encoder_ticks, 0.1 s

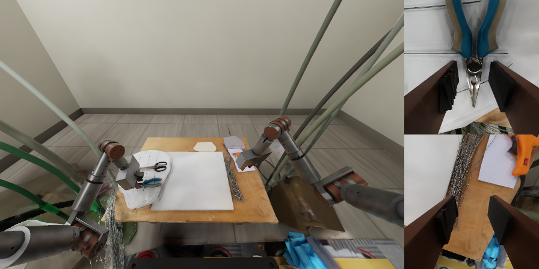R joints -49 71 70 -101 34 116 19, 619 -228 126, 23 9 -97, 36 -93 0, 37. L joints -110 -88 101 -110 -19 122 48, 577 339 43, 3 -18 -98, -99 -16 0, 35. Torso joints 0. Base. Camera 152 2 699, 79 0 -61, 0 -100 0
1496,2853,2841,899,2430,3372,2269,37,793,1052,3194,797,1828,3432,2592,35,0,0,0,2048

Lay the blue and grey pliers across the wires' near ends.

1496,2853,2841,899,2430,3372,2269,36,784,1052,3194,791,1824,3451,2587,34,0,0,0,2048
